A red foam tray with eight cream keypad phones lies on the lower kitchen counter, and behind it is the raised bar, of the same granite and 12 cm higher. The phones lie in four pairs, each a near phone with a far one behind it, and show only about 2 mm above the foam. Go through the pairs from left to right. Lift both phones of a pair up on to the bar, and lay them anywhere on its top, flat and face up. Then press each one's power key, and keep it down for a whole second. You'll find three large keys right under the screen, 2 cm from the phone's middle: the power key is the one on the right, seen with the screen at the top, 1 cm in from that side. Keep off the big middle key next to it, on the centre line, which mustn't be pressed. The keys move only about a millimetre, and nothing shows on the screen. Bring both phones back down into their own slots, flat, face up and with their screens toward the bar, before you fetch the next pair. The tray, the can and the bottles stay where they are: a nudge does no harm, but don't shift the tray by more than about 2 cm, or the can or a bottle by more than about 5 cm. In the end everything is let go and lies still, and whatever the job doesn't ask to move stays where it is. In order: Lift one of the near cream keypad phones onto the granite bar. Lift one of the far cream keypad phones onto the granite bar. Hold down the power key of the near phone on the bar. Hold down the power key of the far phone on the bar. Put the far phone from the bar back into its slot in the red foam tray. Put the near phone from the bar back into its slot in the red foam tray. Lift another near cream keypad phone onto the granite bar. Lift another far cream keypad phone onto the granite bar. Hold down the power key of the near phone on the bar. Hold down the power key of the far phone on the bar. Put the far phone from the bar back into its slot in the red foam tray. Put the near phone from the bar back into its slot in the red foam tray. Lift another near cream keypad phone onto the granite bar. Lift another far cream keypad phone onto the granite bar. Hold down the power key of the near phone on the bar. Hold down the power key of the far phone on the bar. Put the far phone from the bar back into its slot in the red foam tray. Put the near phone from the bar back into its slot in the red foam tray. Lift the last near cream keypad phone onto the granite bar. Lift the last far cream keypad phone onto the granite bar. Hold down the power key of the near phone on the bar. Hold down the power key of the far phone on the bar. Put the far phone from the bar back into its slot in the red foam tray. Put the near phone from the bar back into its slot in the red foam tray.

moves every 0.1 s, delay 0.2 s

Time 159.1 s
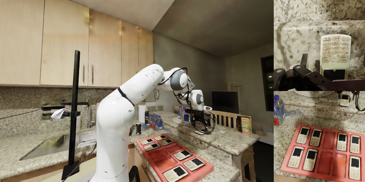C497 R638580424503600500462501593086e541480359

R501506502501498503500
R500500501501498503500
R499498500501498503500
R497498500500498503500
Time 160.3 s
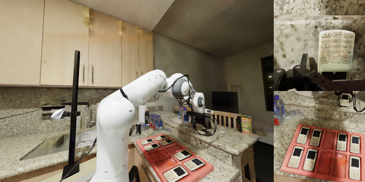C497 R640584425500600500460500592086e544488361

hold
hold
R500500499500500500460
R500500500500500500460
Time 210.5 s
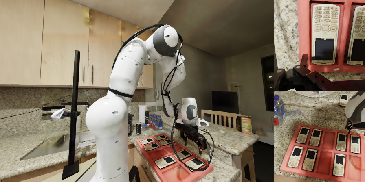C497 R592590383505600503459500591086e520445337

R556472554500501505500
R559484559500501506500
R562491562500502506500
R563499561500502505500
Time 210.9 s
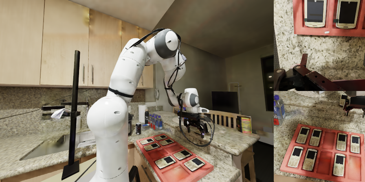C497 R605577394506600501458501591086e520446339

R564504558499502505500
R561510552498502504500
R559514547498503503500
R550521537498503503500
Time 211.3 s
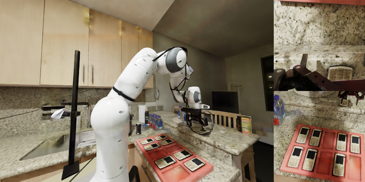C497 R623573414503600503458499591086e533461347

R542526529498503502500
R529527517498503502500
R520526507498502501500
R512519501
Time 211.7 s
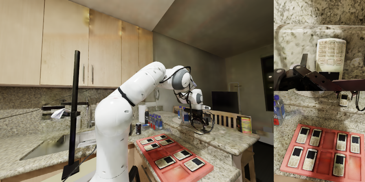C497 R635577425501600502458498591086e541477355

R508512497
R505504496
R504500495
R503498495
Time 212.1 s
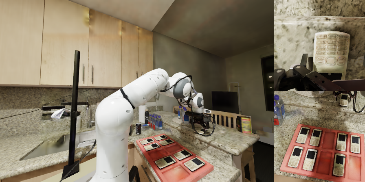C497 R639585428501600502459498591086e545487359

R502497494
R501498494
R501498494498501502500
R501499495
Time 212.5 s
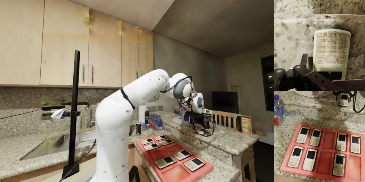C497 R639585428501600502459498591086e545488359

R501500497
hold
hold
hold
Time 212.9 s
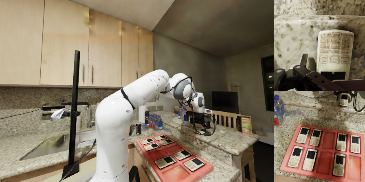C497 R640584427500600501459499591086e545489359

hold
hold
hold
hold
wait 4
